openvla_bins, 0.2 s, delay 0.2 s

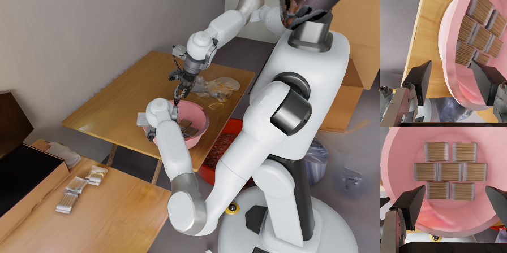R -42 -111 1303, -26 62 74, 52 -55 65, 74. L -84 51 1250, 4 32 95, 7 -95 31, 50. Camera 970, 0 -76 -65

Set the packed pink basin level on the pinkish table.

128 128 128 128 128 128 188 131 135 147 128 128 127 82
